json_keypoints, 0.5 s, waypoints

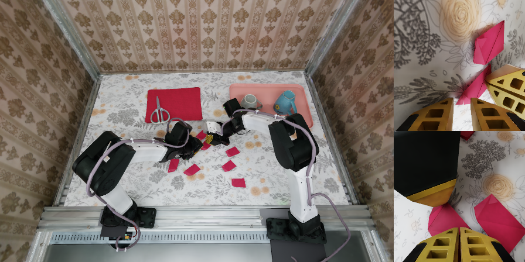R 335 26 16, -19 73 -66, 97 26 0, 0. L 298 66 18, 39 -50 -77, 49 -59 64, 14. Camera -93 20 851, 49 6 -87, 8 -100 -2
{"right": {"points": [357.9, -61.8, 94.7, 324.9, 23.2, 16.0, 344.3, 28.4, 16.1]}, "left": {"points": [250.6, 126.4, 110.8, 306.3, 55.9, 29.4, 289.4, 76.1, 7.6]}}

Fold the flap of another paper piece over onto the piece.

{"right": {"points": [358.3, -61.7, 91.5, 324.0, 22.4, 12.4, 343.4, 27.6, 12.0]}, "left": {"points": [250.8, 125.5, 116.3, 308.2, 54.0, 36.9, 291.3, 74.2, 14.1]}}
